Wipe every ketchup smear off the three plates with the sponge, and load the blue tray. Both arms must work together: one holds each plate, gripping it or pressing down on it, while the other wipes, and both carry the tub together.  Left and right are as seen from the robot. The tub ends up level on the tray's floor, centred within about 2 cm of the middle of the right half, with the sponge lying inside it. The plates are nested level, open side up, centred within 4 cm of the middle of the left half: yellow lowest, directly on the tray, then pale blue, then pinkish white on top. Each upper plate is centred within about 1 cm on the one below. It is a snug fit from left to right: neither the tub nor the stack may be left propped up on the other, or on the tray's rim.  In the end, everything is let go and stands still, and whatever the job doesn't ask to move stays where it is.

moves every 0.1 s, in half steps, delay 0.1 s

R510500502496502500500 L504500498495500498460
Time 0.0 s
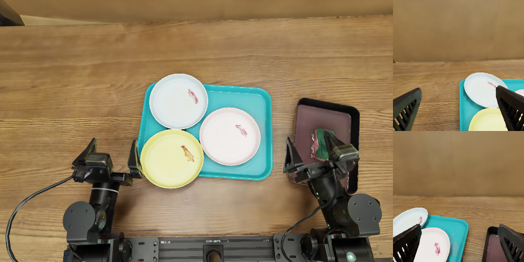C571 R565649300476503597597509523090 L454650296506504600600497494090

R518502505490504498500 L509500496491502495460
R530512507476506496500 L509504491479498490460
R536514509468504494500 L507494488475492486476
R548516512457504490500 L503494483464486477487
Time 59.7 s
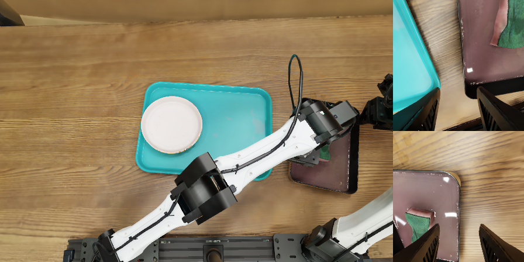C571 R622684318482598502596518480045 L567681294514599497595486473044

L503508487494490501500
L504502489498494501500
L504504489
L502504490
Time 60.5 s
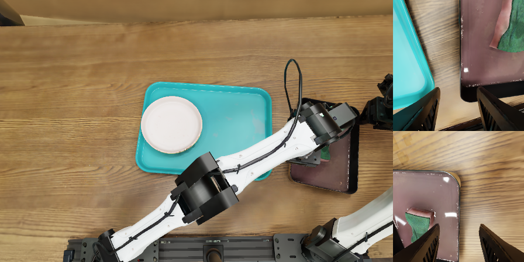C571 R622684318482598502596518480045 L567683293515599496597485480044

L502496499
L501496502
L501496502
L501496502
L501496502
L501496502
L501496502
L501496502
L501496502
L501496502
R489504496 L505502496
R480510492 L507506492501502497500
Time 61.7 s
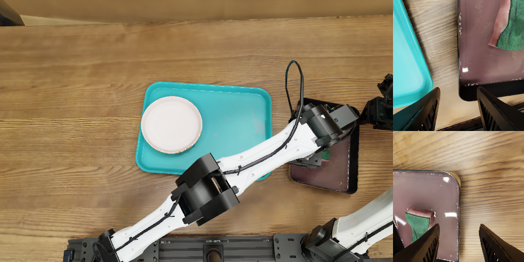C571 R622685317482598502596518480045 L568683292515599496597485480044

R478530491498500501500 L507522492
R481538498500500500500 L501540488
R485536505 L495550489496500506500
R486534507 L494550492496498506500
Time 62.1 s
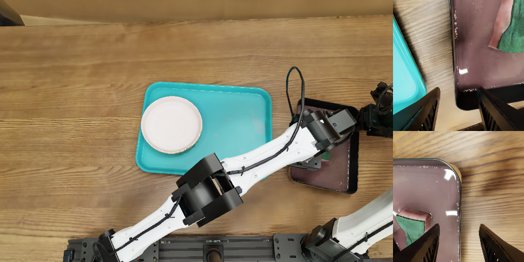C571 R620691315480598500596519478045 L569688291516599496596484479044

R494526510502500499500 L500534496499498503500
R498520510502502499500 L498530496498498501500
R500510509 L493526495
R497504508 L493520495
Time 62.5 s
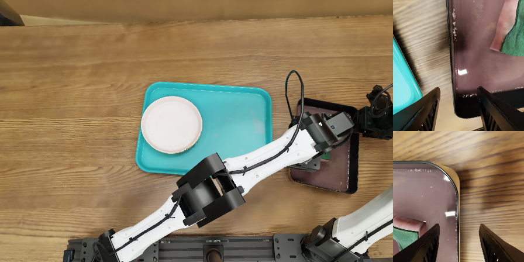C571 R620695315481598501596519478045 L570690291517599496596483479044

R496502506 L493514495
R496502506 L494512496
R496502506 L494512496
R496502506 L494512496
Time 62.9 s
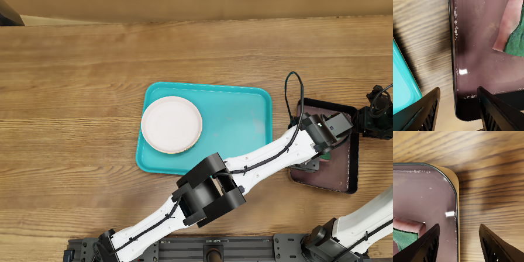C571 R620695315481598501596519477045 L570691291516599496596483479044

R495502504 L496510495
R495500504 L496506497
R495500503
R496500502
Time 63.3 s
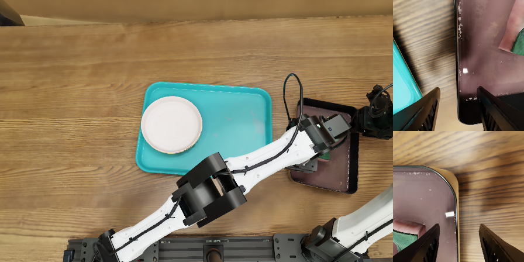C571 R620695316481598501596519477045 L569693291515599495597484480044

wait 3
L501496502
L501496502
L501496502
L501496502
L501496502
R501496506502498499460 L506488504503500496460
R501494511504498498460 L514480506505500496460
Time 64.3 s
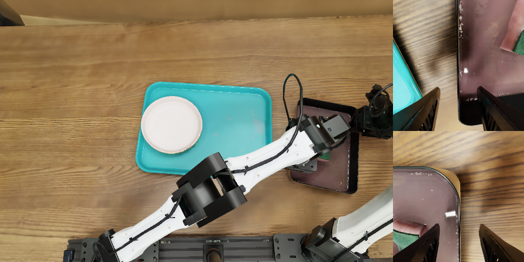C571 R620695316481598501596519477034 L569693291515599495597484480032

R501496506502500499479 L508488503501500497480
R500500500 L503496501500500500500
hold
hold
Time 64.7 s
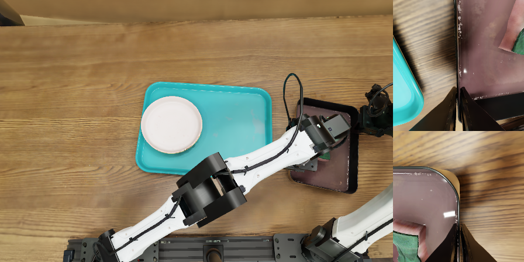C571 R620695316481598502596518478003 L569693291515599495597484480003

R506474508505500497498 L508480503501500497498
R511446517510500493498 L512464505503500496498
R510426515508500494498 L515442504504500494498
R514406520509498491498 L521428503505500491498
R493398530513496489498 L492418515505494491498
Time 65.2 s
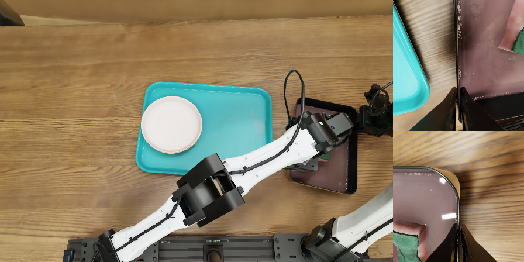C571 R618693316478598500595521478003 L567688290512599494597487480003

R468400534513494489498 L460418527505490491498
R420432533507492492498 L418440527504490494498
R388452531506494495498 L392456526504492494498
R375466530506496495498 L375472528504494494498
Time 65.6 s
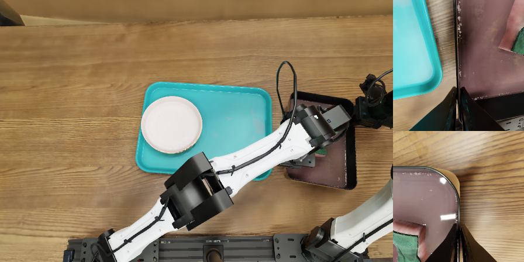C571 R609686319480598498596520483003 L560681291513599495598486485002

R370474526505498496498 L371480528504496494498
R372476539505498496498 L370484530505496493498
R372476547506500495498 L371482532506496495498
R374476547507500496498 L371482532506498495498
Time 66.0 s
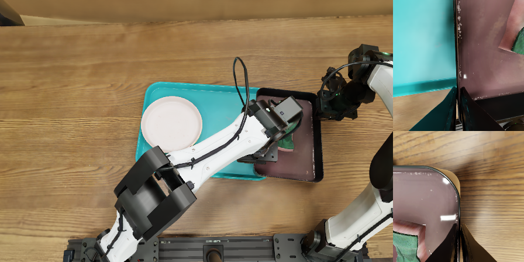C571 R585686324480598496597519488003 L538681293513599494599486490002

R374474547507500496498 L374486533508498494498
R386480545507502496498 L384490532508498494498
R399486539505502497498 L396494529506498495498
R430498530505504496498 L425502524506500495498
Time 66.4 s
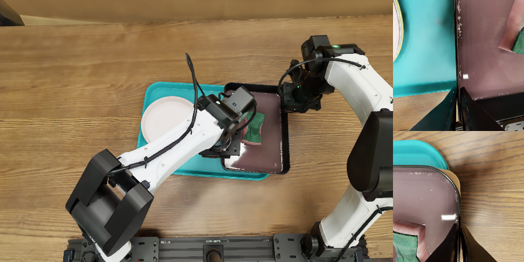C571 R563685329481598497598519492003 L517681297514599496599486493002

R452506524503504496498 L448510521506500495498
R481518512 L473526513503502496498
R496526502500504496498 L488538508499502498498
R506526499500504496498 L496536506
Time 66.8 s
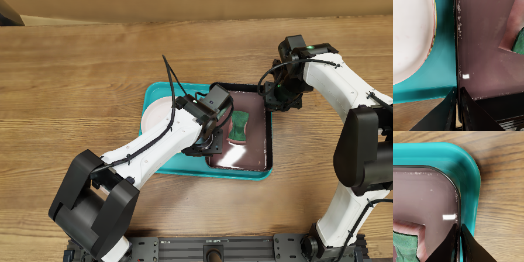C571 R554688331481598497598519493003 L508684298514599496599486494002

R509526500498504496498 L498534505499502498498
R508524503 L501534506
R506522504 L501532506501502497498
R506516508503504496498 L502526508
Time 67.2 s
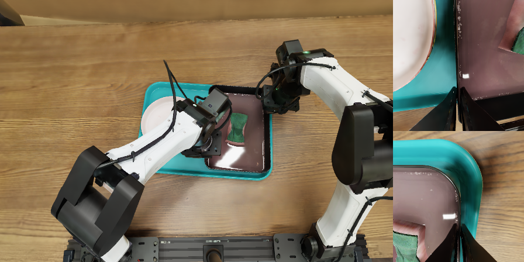C571 R554693331481598497598519493003 L508688298514599497599486494002

R507512510505504496498 L502520508503502496498
R507504510505504496498 L502514508
R506502508 L503510505
R506500504 L504508503
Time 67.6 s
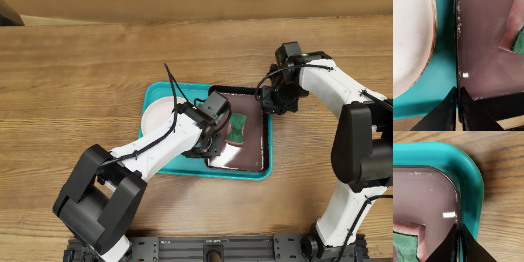C571 R554694332480598498598520493003 L508690299514599498599486494002

R506500504 L504506503
R506500504 L504506503
R506500504 L503506501
R505500502 L504504500
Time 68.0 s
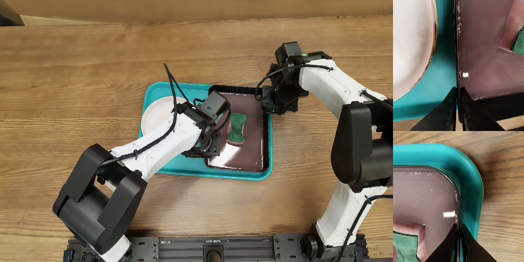C571 R554694332481598499598519493003 L508691300514599499599486493002

R505500502 L504502498
R505500502 L503502496
R504500500 L505502496
R504500500 L505502496
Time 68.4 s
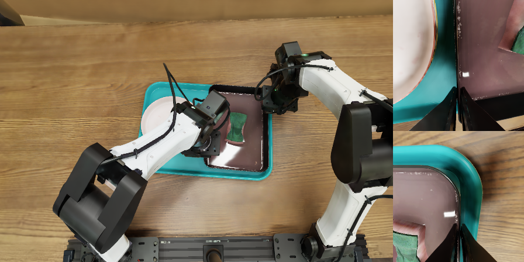C571 R554694332481598499598519492003 L508691300515599499599485493002

R504500500 L505502496
R504500500 L505502496
R504500500 L505502496
L503502496
L503500496
L503500496
hold
R503500501499500498530 L504492512501498497540
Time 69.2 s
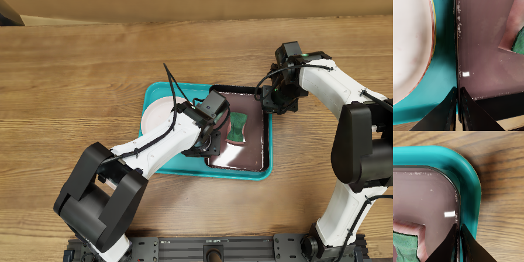C571 R554694332481598499598518492003 L508691300515599499599485493002

R503500501499500498530 L505482529505498496540
R502472513505500502519 L502466530508500498523
R501442524512498505500 L494454528513500503500
R503432525512498505500 L486452512511502508500
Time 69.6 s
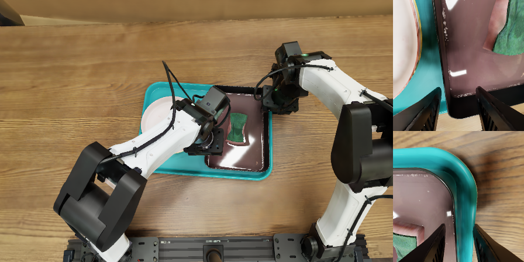C571 R555694332483599499598517490031 L512689301523597496597477493041

R504424522512498505500 L484448503512502510500
R512414521511498504500 L483430511515502508500
R521402525512498505500 L482418518518500509500
R527398531513498505500 L478408524518498509500
